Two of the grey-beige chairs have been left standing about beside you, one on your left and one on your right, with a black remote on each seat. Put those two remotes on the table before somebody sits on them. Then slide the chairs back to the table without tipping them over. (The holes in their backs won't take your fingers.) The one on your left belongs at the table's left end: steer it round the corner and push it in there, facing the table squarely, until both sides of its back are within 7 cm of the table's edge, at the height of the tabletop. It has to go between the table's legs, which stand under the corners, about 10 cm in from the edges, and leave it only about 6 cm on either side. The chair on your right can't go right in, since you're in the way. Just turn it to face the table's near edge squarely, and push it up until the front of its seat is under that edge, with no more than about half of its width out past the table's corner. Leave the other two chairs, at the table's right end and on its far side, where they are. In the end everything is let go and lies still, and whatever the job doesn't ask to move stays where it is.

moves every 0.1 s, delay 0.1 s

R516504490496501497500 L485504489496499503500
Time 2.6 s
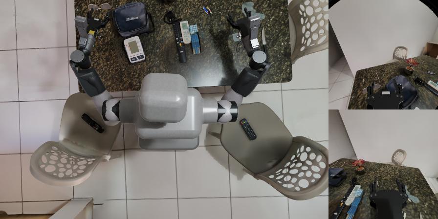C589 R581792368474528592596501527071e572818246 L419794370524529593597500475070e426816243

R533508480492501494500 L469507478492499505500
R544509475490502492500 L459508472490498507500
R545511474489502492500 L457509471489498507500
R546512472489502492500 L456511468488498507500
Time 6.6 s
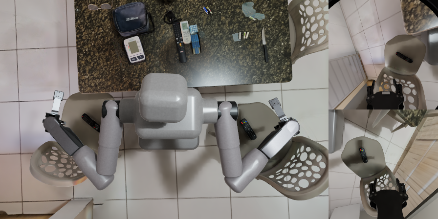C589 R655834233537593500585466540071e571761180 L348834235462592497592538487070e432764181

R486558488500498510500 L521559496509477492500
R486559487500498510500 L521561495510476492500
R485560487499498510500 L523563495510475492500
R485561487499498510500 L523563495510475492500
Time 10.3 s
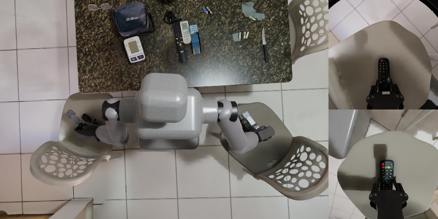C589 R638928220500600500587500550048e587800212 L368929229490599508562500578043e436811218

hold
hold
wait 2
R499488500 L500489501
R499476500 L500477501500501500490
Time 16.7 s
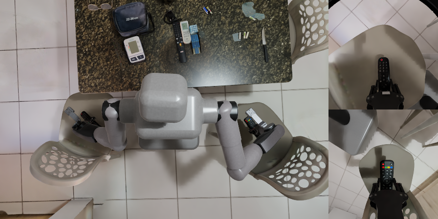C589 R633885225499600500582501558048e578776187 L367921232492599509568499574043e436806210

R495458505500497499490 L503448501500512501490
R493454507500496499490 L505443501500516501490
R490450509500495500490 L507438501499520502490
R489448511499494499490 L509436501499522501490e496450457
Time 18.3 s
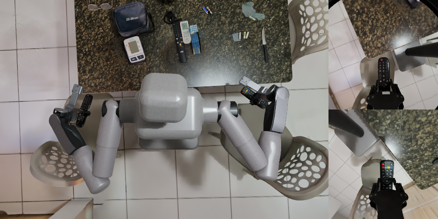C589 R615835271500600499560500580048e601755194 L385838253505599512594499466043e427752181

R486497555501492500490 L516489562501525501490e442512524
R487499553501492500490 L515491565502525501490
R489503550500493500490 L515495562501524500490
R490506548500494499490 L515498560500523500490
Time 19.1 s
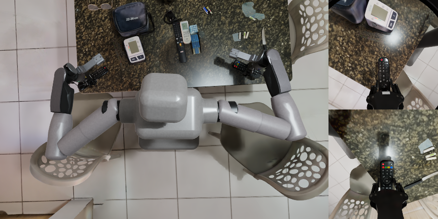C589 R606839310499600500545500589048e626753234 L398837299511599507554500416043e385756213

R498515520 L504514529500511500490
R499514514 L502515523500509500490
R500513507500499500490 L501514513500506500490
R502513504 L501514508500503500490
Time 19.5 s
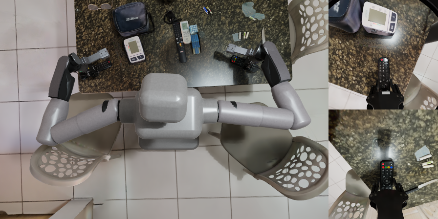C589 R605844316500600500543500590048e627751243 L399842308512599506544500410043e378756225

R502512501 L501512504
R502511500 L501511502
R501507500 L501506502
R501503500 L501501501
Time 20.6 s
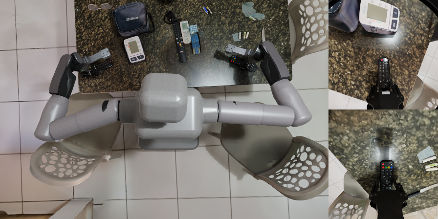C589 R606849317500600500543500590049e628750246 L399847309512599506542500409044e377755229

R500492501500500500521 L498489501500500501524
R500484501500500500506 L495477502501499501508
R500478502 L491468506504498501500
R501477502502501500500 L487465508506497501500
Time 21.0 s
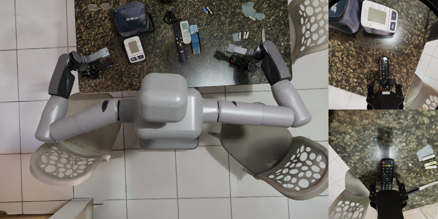C589 R607844316501600499543501590070e627751244 L397840309511599507542501409069e378756226

R504476501504503500500e498511479 L482461513510495502500
R507475500505505500500e497512475 L478457518512493503500
R512476499508508501500 L472454522515491504500
R517478498509509500500 L467453526518489505500
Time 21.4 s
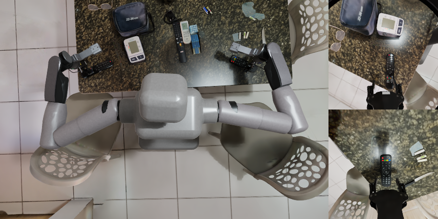C589 R609836315501600504547496588070e626755236 L391826314508598519549513414069e381758220

R522481494510511500500 L464452526520488506500e510505484
R525482493512513500500 L462451525521488506500e509503486
R529484489512515500500e483506457 L460451518520487506500
R531485488513515500500e480504458 L459451514520486506500
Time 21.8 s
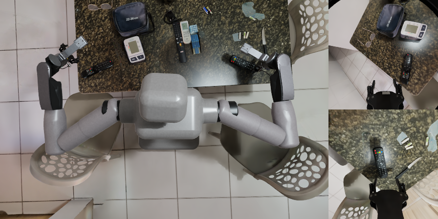C589 R620828312504598520563482575070e619761219 L375805326494587549561542433069e385762213

R533487482512515499500 L459448509521485505500
R533487480512516499500 L459447503521485505500
R533486479512516499500 L458447496520485505500e514515488
R534486478512516499500 L458448492520485505500e514515491
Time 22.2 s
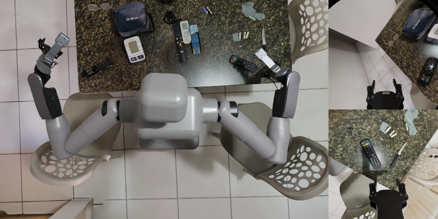C589 R632824305511594533576471558070e610764205 L360787329479572566568560457069e390768209

R533486476511517500500 L458450485519485505500
R532487474511517500500e469511475 L460452480519484504500
R533488472511516500500 L460454473519483503500
R533490469510516500500 L462456468518484503500
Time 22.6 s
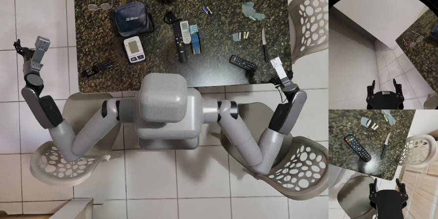C589 R647819293522587544587462532070e595770194 L341766322457548576570572495069e396776206

R532490468510516499500 L464459461518484503500
R530490467510515499500 L464462456518483503500
R528491466509515500500 L466467452517483502500
R528492465509515500500 L469470450517483502500
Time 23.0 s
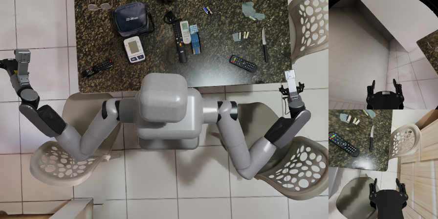C589 R657815282532581549590458511070e585774189 L328752308440530574565572523069e402783206

R526494464509515500500 L471476445517482502500
R525495463509515500500 L474481442516482501500
R523495462508515500500 L478486439515483500500
R523496461508515501500 L480490437515483500500
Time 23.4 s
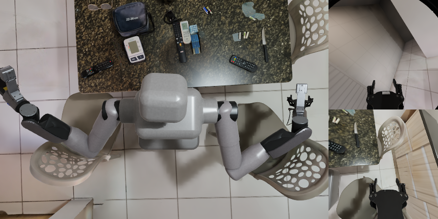C589 R667813267542575550590458487070e575779187 L316743287423514562555564554069e409792208

R521497460508514501500 L483496435515482500500e519525516
R520498460507514500500 L485500434515482499500e518524517
R519499459507514500500 L490505434514483498500
R518500459507514501500 L492509434513483498500
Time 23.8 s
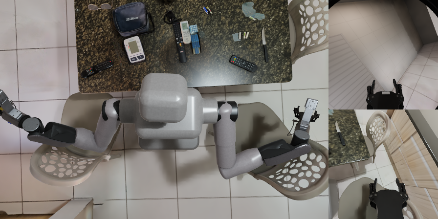C589 R675813250552571548585461466070e568783188 L309741262410504543539551577069e416801213

R516501458507514501500 L496515434513482498500
R514501458507514501500 L499519435513482497500
R513503457507514501500 L504525438512483496500
R512504456506514501500 L507527439511483496500
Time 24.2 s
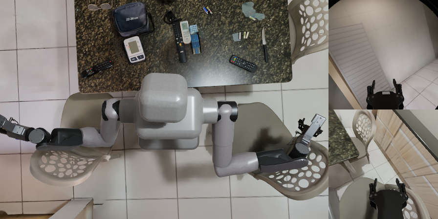C589 R681813233560567544577466446070e564785188 L307747236402502521520535591069e424808218

R510505456506514501500 L510532440511483496500
R509505456506514501500 L512533442511484496500
R507506456506514501500 L516537445511484495500
R506506456506514501500 L518539446510484494500
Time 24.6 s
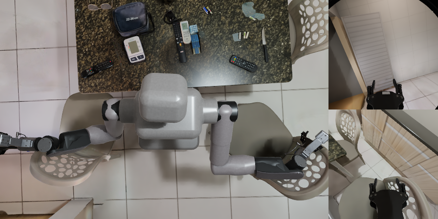C589 R684816213568564535564472428070e560788190 L310761210400507495497519598069e432813226

R504508456506514502500 L522542451509484494500
R503509456506514502500e498511507 L525544454509485494500
R501509456506514502500e499511508 L528547459509485493500
R500510458506513501500 L531548460509485492500e512507528
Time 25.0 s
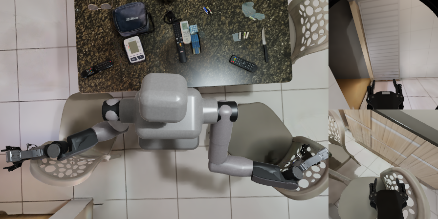C589 R685819194573563527549479415070e559790191 L319778191405518476477509597069e439817234

R499511457505513501500 L533548464508486492500e511506530
R498511457505514502500 L534548466508486493500
R496512458506514502500 L537550469508486492500
R495512458506513502500 L539551472508486491500
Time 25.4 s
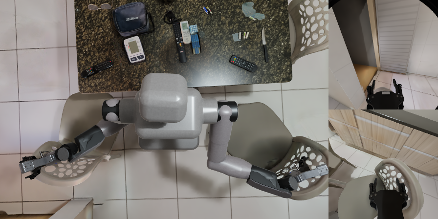C589 R684823179575564518535485407070e558792193 L330794178412529462461504592069e443819243

R493513458505513503500 L542550476507486491500
R492513459505514502500e504507506 L544550480507487491500e509500528
R491512461505513502500e505508507 L547550484507488490500e508499530
R490514463506513502500 L548549488507488490500
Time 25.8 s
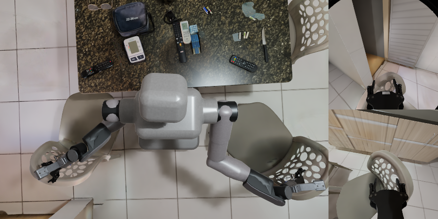C589 R680829161575565508517492402070e559793194 L347813168426544450445503583069e448819251

R489513463505513502500 L548546490506488490500
R489514464504513502500 L547544491506489490500
R490513468504511502500 L543541493505490491500
R490511471505510502500 L541539493505490492500e500497521
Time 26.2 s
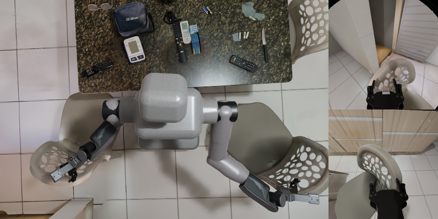C589 R674836145573568497497499400070e560794194 L367832162443558442432506573069e452818260

R491509474504509502500 L536535495505492493500e496497519
R493507476503509501500 L531530496504492494500
R498504487502505500500e507502503 L518517497502495497500
R500500497 L506507500
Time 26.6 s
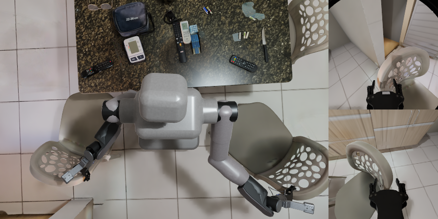C589 R670839135571570491486502401070e562793194 L379843160454565440426509566069e453817265

R503499503
R502499503
R502499502
R502499502
R502499502
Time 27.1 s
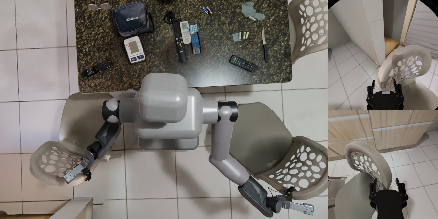C589 R670839135572569492486503401070e563794195 L379843160454565440425509566069e453817266

hold
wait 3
R504504500 L497504496
R509509499 L494508492
R514514498 L492512487
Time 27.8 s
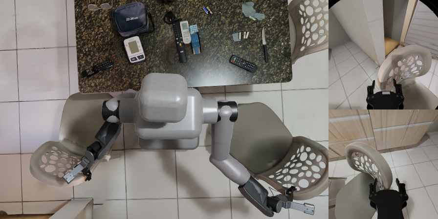C589 R672840136572569492486503401070e564794195 L378845159454565440425508566069e452817265

R516516498 L490514485
R515515498 L491513486
R512513498 L493510488
R508509498 L496507491e490501494
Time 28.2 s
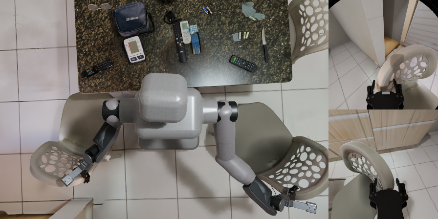C589 R678846135572569492486504401070e571792195 L374851154454565440425508566069e448818262

R506506498 L497504493e492501496
R503503498499500501460 L498502496500500499460
R501501499499500501460 L500500498500500499460
R499500499500500500460 L500499499500500499460
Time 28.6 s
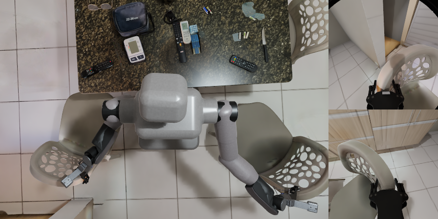C589 R680847135572569492486503401060e574791195 L373852153454566440425508566058e446818260

R499500499500500500460 L500499499500500500460
R499500499500500500460 L500499499500500500460
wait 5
R499500499500501500490 L496498499500499501490
R498500498501502500490 L492496499501498502490
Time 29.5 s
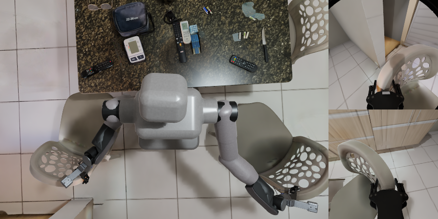C589 R680847135572569492486503401060e574791195 L373852153454566440425508566058e445818260

R497499498503505500490 L484494499503496504490
R496499498504507500490 L477492499505495507490
R495498497504507499490 L468489500506495509490
R495498497505508499490 L463486501506495510460
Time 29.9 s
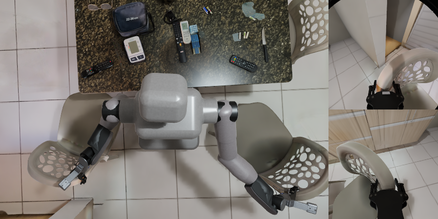C589 R678847134571570490480506402061e573793196 L368851152456567440421502561060e438818260

R494497497506509499490 L460486501505498509460e475496492
R495497498506509499490 L458487501503500508460e482497489
R495497499505509498490 L457488502500504505460
R496496499505509498460 L456488503499506504460
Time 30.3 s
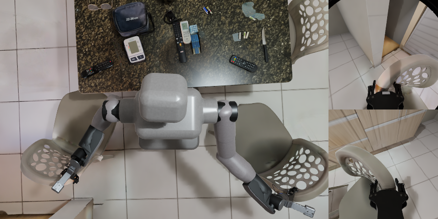C589 R675847133570571486469513406065e572795198 L356850153454568443418492557065e429817258

R494496499505508498460 L456489503499507503460
R493496498504507498460 L456489504499508503490e492499481
R490496497503506498460 L457489505499508503490e494499481
R487497497501504499460e485504500 L458490507498508502490
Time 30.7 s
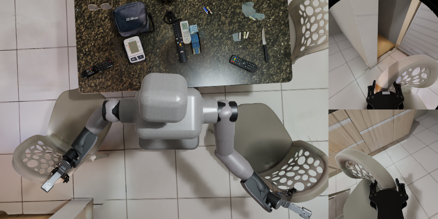C589 R672847132568571482459517410068e569799200 L343850155449568448423491563065e425816253

R485497497500504499490e482504499 L459490508498507502490
R484497496500503499490 L459491510499507502490
R485497496499503499490 L460491511500506502490
R485497496499503499490 L460490512499506503490
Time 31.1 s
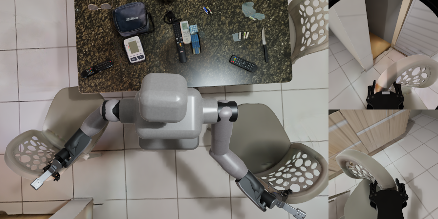C589 R665847130568571479454518413068e563801201 L330850158445568452429491570065e421814249

R484498497500504499490 L460491514499507503490e491496488
R483498497500504499490 L460491516500507503490e491495487
R483498498500504499490 L461491517500507502490
R483498499501505499490 L461491518500506502490
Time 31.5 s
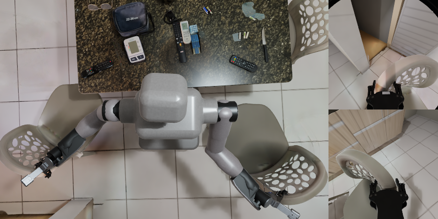C589 R658847129567570475450517415068e559803204 L317851163441568456434491574065e416813245

R483498500501506499490 L461491519500506503490
R484498500502506499490 L462491520500506503490
R484498501502506499490e488506508 L464491521500506503490
R484498501502507498490e487506509 L464491523500505503490
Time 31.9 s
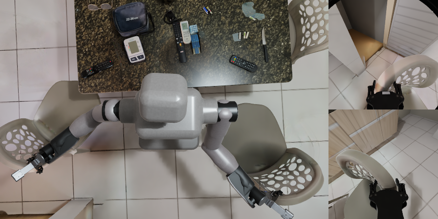C589 R651847128564571471443518420069e555806208 L305851170438568460439491579065e411810244

R483498502502506498490 L465491524500505503490
R483499503502506499490 L466491525501505503490
R484499504501505499490 L467491526501505502490
R485499506501505499490 L467491527500505502490
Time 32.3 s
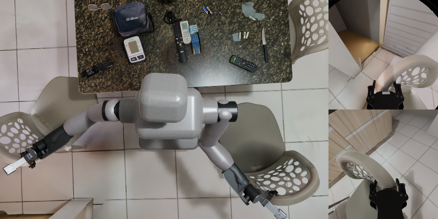C589 R643847129562571466437520425070e550809212 L295851178436568464443490582065e406807245

R484499507501504499490 L468491529500505503490
R485499509500503499490e486505512 L469492529501505503490
R486499511500503499490 L470492529501505503490
R487499512500503499490 L471492530501505502490
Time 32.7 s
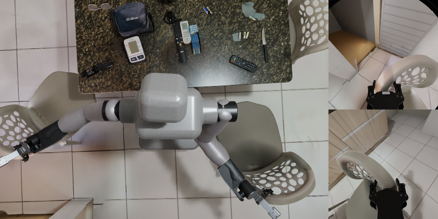C589 R636847130560571462432520429070e546811217 L285851188434568467448490585065e401803247

R489499515500502499490 L473492531501504502490
R491499517499502500490 L474491532501504502490
R494499519 L475492533501504503490
R496499521499501500490 L475492533501503503490
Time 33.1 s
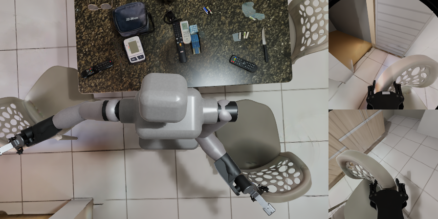C589 R630847134557571458429518432068e543814224 L278851199433568471452490587065e397799249

R498499523 L477492533501503502490
R499500524500501499490 L478492535501503502490
R501500524500502499490 L480492535501503502490
R503500524501502499490 L481492535501503502490
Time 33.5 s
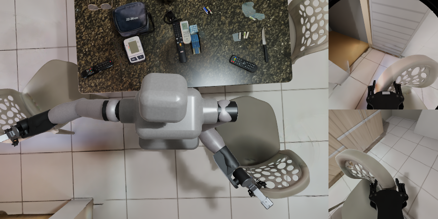C589 R627847142555570454426515434067e543817234 L271851213431568473455490589065e393795253

R505499525502502499490 L483493536501502502490
R507499526502503498490 L484493536501502502490
R508499526502503498490 L487493537501501502490
R510500526502502497490 L489493537
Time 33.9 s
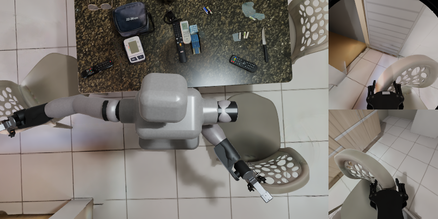C589 R626847148552571452423514438067e544818241 L267851224431567474457491590065e391793258

R511499526502502497490 L493493538
R511500526502502498490 L497493538
R512500527502502498490 L504494534501499502490
R513500527502502498490 L510495531500497502490
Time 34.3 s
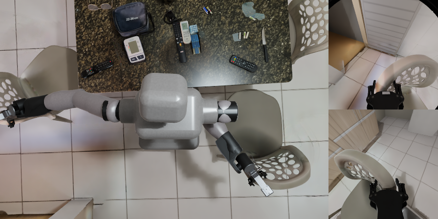C589 R627847154549570449419514443067e547819250 L267850238431567473456491589065e391792265

R513500526502502498490 L516496523501496502490
R512500523502501497490 L517497517501496502490e519513518
R511501520502500497490 L516497511501496501490e516511513
R510501517 L513497507
